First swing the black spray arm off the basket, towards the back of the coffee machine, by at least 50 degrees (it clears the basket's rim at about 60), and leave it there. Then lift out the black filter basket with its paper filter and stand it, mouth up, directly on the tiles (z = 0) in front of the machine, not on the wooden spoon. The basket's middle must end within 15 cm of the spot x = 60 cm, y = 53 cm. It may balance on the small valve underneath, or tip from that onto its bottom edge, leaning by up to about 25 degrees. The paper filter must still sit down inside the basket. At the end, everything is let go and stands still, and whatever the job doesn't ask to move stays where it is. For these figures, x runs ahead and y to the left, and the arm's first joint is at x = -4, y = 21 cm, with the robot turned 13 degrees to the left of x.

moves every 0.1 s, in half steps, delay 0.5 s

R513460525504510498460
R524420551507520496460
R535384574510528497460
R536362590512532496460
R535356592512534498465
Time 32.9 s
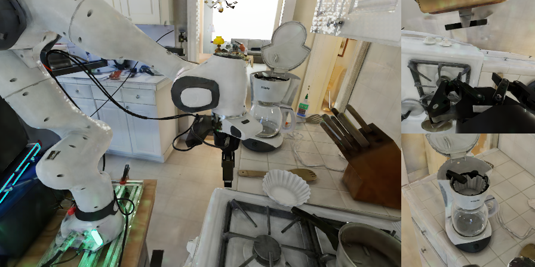C528 R519604370508600499514499599089e402499371

R533358589514534497474
R532360587515534499483
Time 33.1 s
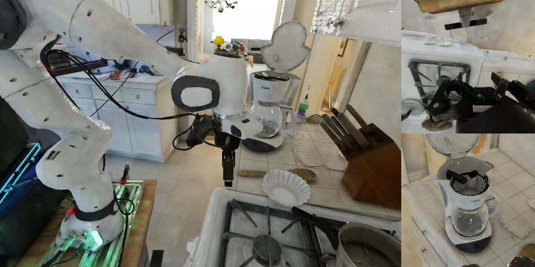C528 R521602370509600500516499599081e402499372

R534364586515536499493
R539368590513536500500
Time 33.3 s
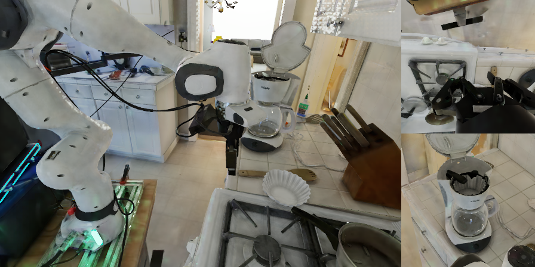C528 R524594376511599501522497597062e401499372

R543372595514536501500
R551382602516536501500
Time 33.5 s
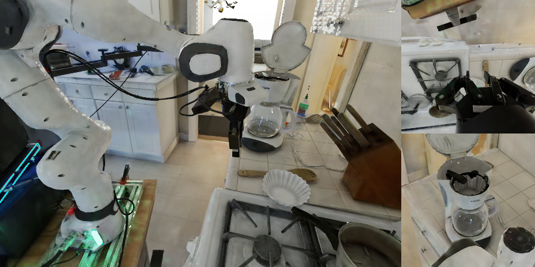C528 R527583382513599503530494595043e401499373

R557390608517538502500
R556414602515534503500
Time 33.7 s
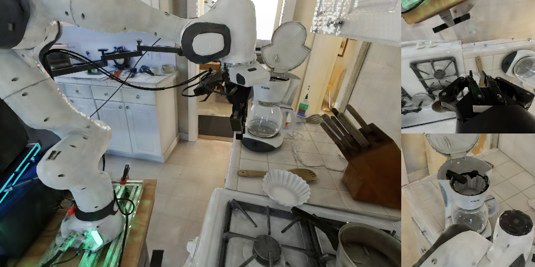C528 R530573388515599505537490592031e401499373

R553434596514530504500
R551448588514528504500
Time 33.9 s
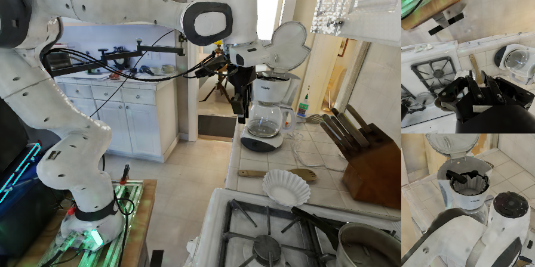C528 R532563395518598506545487588031e402499374

R539464565509522504500
R538470564509520504500
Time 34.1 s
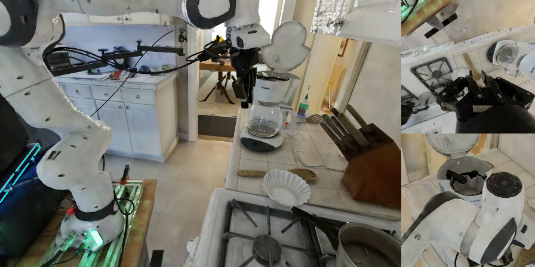C528 R535553402520598507552483584031e405499375

R539474565508522503500
R542472575508524503500
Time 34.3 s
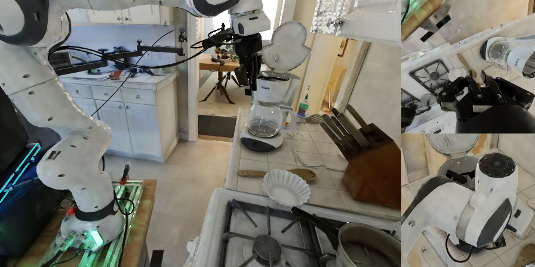C528 R539546410522597509558479578031e409499376

R535478563504520503500
R541484564504520503500
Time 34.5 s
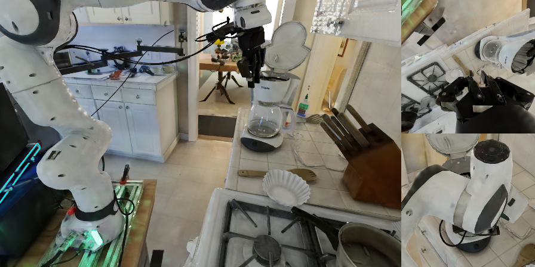C528 R543543416523597511563477574031e413498376

R544490567504520503500
R549492576504522500500
